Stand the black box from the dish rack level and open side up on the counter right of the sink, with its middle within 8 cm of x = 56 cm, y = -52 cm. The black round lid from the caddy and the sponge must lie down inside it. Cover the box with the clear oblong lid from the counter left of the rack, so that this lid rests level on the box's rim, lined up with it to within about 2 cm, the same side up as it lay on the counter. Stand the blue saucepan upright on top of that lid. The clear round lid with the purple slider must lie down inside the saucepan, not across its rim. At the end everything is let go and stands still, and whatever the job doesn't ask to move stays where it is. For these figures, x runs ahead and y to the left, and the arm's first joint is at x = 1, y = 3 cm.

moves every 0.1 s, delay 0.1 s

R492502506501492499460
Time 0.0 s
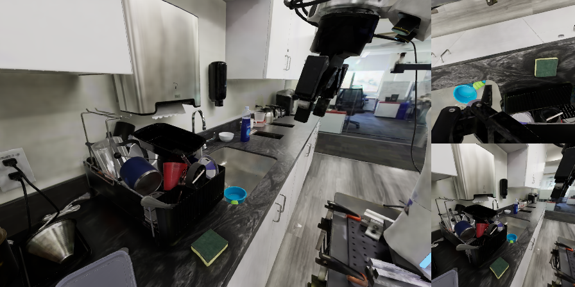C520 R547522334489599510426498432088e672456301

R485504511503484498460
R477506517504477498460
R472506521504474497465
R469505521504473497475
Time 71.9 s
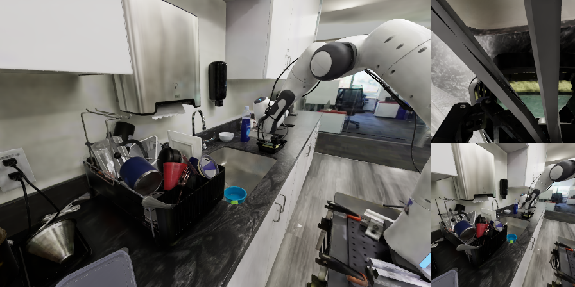C520 R589605512533589532427502568075e599486395

R497513511503499501490
R497513510
R496513510
R496514510503499501490
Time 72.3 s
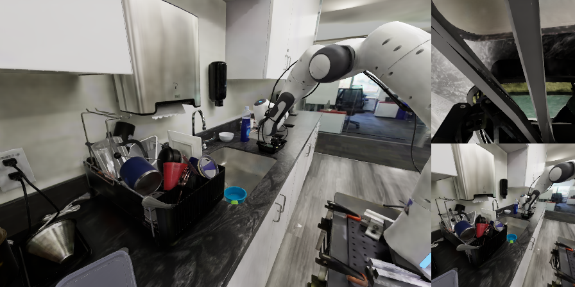C520 R589608512532589532427502568075e599487396

R496515511503498501490
R497512511503498500490
R497509511
R497506511
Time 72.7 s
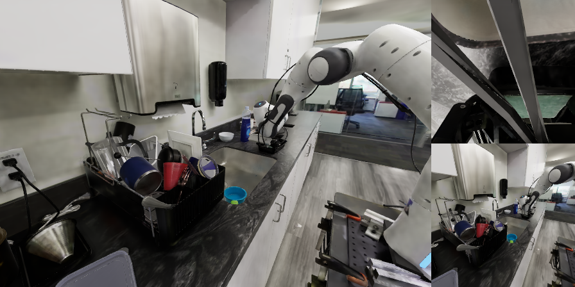C520 R588610512532589532426502568075e599489397

R497505510
R497505509
R498505508
R498504505
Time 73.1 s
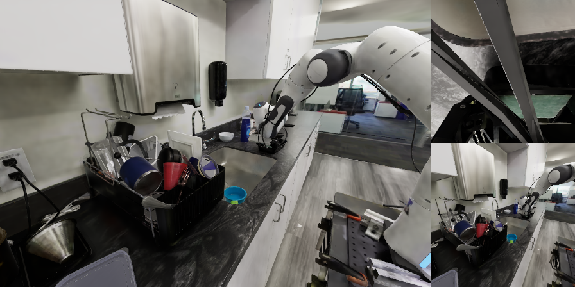C520 R588610514532588534426501567075e599490397

R499504502
R499504501
R499504499
R499504499
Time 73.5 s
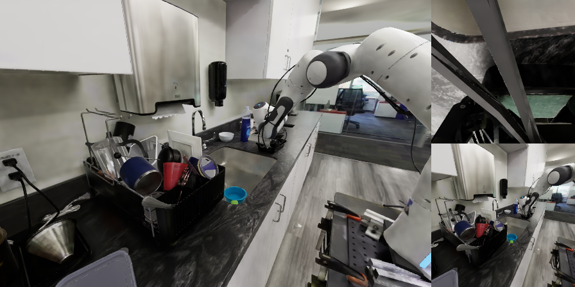C520 R588610515532588535425500567075e599491397

R499504498
R499504498
R499504498
R499504498
R499504498
R499504498
R499504498499501501514
R499504498499501501511
R499504498499501501511
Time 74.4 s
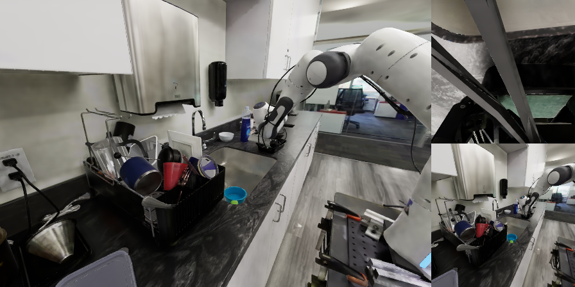C520 R588611515532588535425500567078e599491398

R500504498499500501505
R501501497
R501501497
R501501497
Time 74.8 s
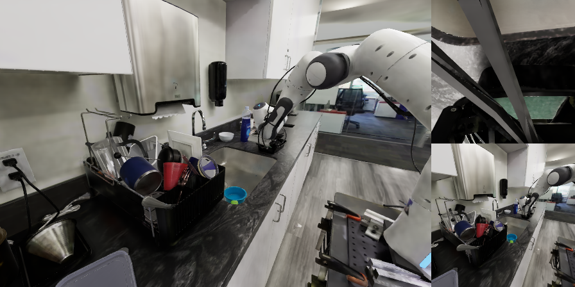C520 R588611516532588536425500567086e599491398

R501501497
R501501497
R501501497
R501501497
R501481497
R501461497
R502444489
R503429479
R505423464
R506439463496499498500
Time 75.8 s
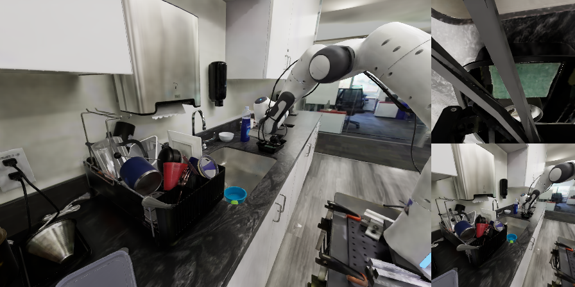C520 R588601517530588537426497567086e600486395

R507442454496499497500
R510444450496499497500
R512439446497498497500
R513449455498499496500
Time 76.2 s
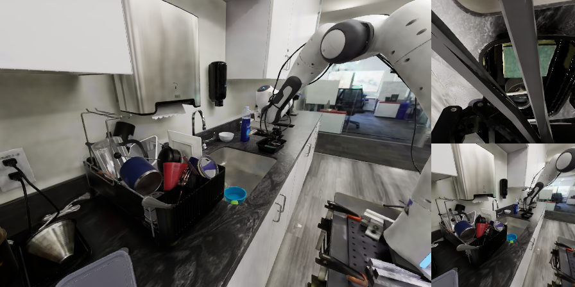C520 R587588509529589536426497568086e602473388

R513461465498499496500
R511475474498499497500
R510484481498500497500
R509488486499499496500
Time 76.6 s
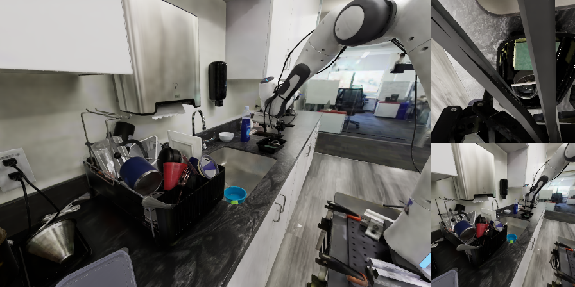C520 R588580502529589535426497567086e605465382

R508487489499499496500
R506486491499499497500
R504488493
R502492496
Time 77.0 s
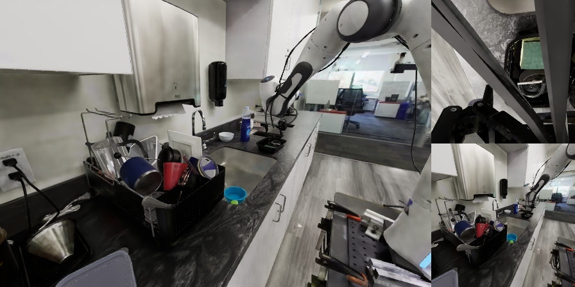C520 R590578500531589535426500567086e605463380

R501497499
hold
R500503502
R500503502
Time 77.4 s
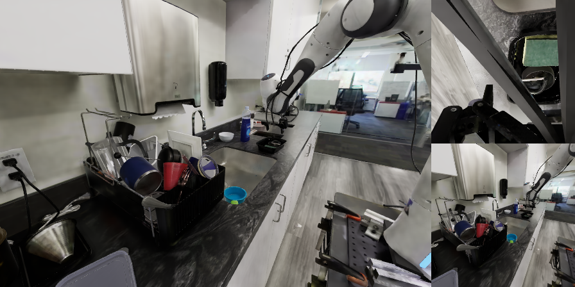C520 R591576498531588535426500567086e606461378

R499503503
R499502503
R499502503
R499502503
R499502503
R499502503
R499501504
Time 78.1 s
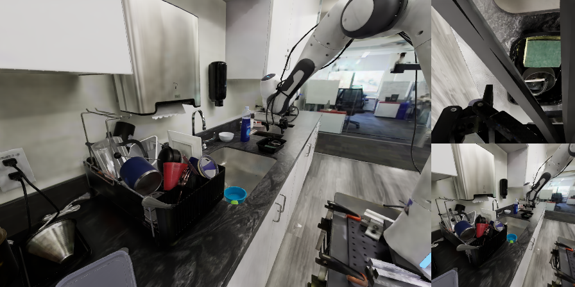C520 R591576498531589534425501567086e606462378

R499500504
R499500504
R499500504
R499500503
R499500502
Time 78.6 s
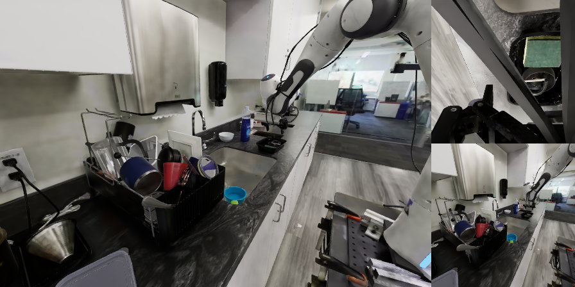C520 R591576499532588534425501567086e606462379

hold
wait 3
R497500499500499500500e500499499
R489498494499494499500e501497496
R476496487498486497500e501493492
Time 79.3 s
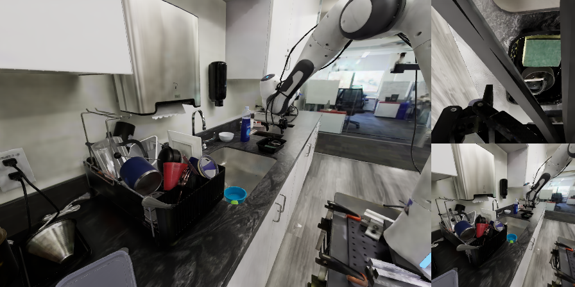C520 R591576499532588535425501566086e606462379

R460492477497476494500e503488486
R445486465496466491500e505482478
R433479451496457488500e508475470
R425472437496449485500e512469461
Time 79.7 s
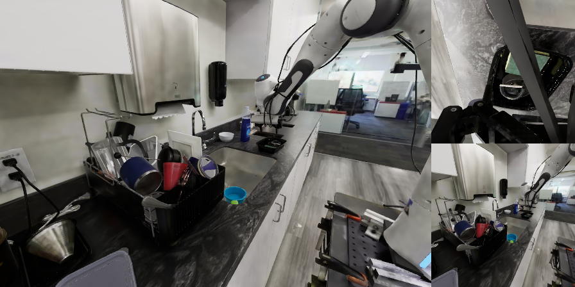C520 R579576496529587540412508546086e605461377

R420466424498441481500e516465454
R418461411500435478500e520463448
R418458400503429474500e524463443
R421456389507425469500e527464438
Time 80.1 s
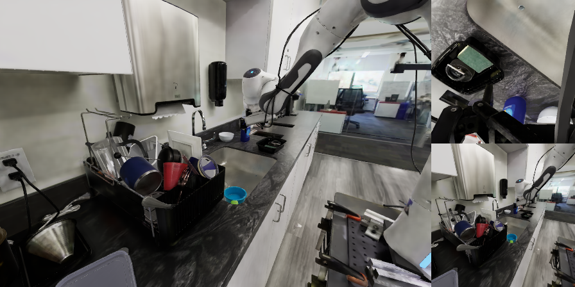C520 R551568479517583552404527489086e606455368

R452467415506446477500e523472451
R458467410510444474500e525474448
R460467402515438469500e528476444
R455466383521427463500e531477436
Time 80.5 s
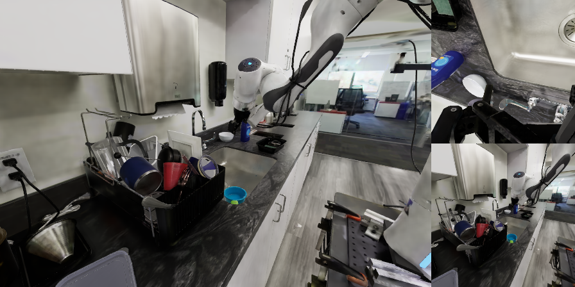C520 R528558453500576564439551439086e610447355

R472474405516447472500e528482447
R479476400521445470500e532484444
R487478398527441465500e534487440
R492484387534433458500e537490433
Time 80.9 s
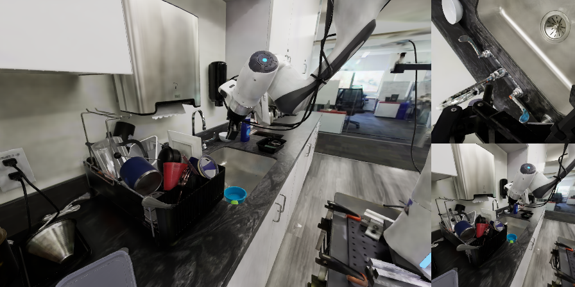C520 R512551424479567572502574432086e615443341

R503491383540432455500e539493427
R516498390544434455500e541498425
R527504404546439456500e541502426
R536510420546444458500e541506429
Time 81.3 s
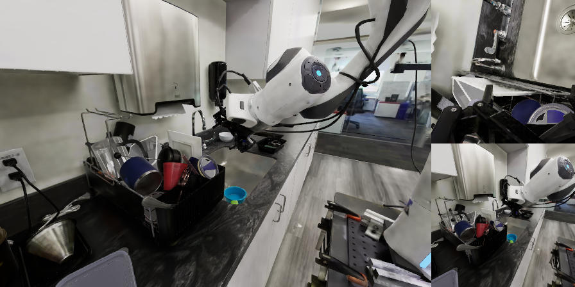C520 R506549389453554570567573488086e622441326

R540514436545451461500e539510433
R542515451543457466500e536513438
R542515464539463470500e533514444
R539513475533470475500e529514452
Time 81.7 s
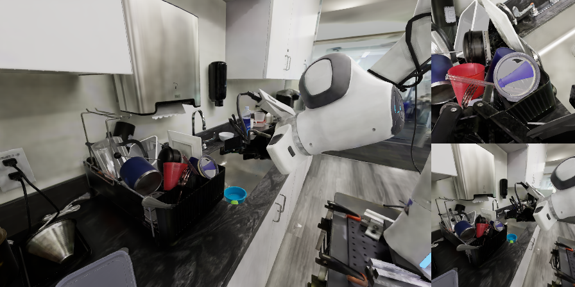C520 R513555366437547562578535552086e630442312

R534510485527478481500e525513459
R526506493519485487500e519511468
R519502499512492492500e514509476
R514500502507496496500
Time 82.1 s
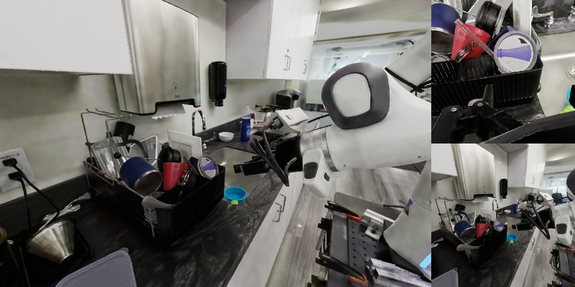C520 R520558360432545558567505574086e635444304

R511500503504498498500
R510501503503499499500
R509501503
R509501503
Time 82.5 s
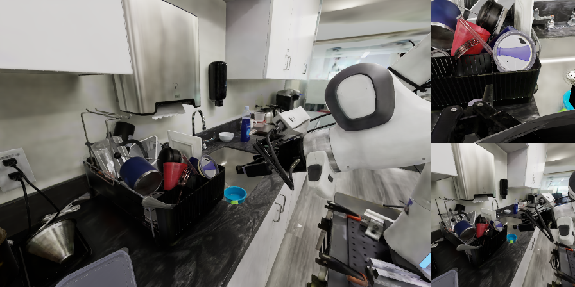C520 R521558360432544558565502576086e636445302

R508500502
R506499502
R503499500
hold
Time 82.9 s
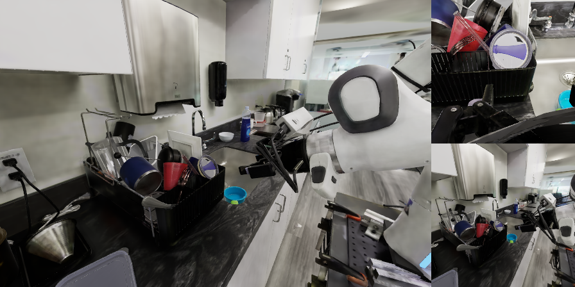C520 R523558361432543559565499576086e637446300

hold
hold
R491508489499500501460
R483515479500500502460
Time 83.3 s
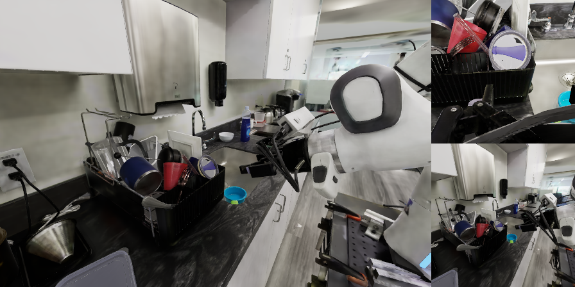C520 R523558361432543559565499576085e637446299

R474521470501500502460
R475519475500501502460
R472521474500502502460
R470523474500503502460
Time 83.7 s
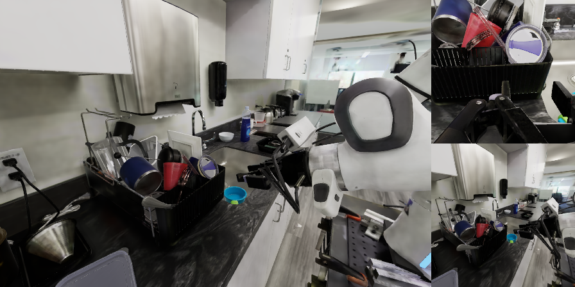C520 R519562353429540558564500577047e632445302

R467526470501503501460
R473525475500503499468
R474528476499504498478
R473531476499505497488
